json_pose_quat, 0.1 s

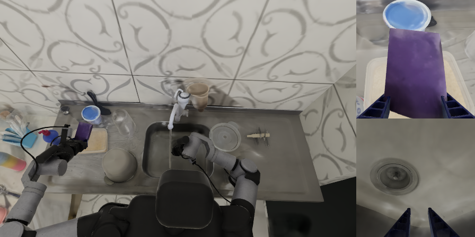R 416 5 -16, 23 23 -94, -70 71 1, 25. L 395 515 134, 77 -2 -64, -2 -100 0, 58. Camera 0 1 1128, 48 0 -88, 4 -100 2
{"right": {"position": [0.416, 0.005, -0.016], "rotation": [0.153, -0.374, 0.912, 0.066], "gripper": 0.025}, "left": {"position": [0.395, 0.515, 0.134], "rotation": [0.006, 0.906, -0.011, 0.423], "gripper": 0.058}}

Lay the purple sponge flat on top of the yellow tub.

{"right": {"position": [0.423, 0.002, -0.025], "rotation": [0.145, -0.359, 0.920, 0.061], "gripper": 0.024}, "left": {"gripper": 0.054}}
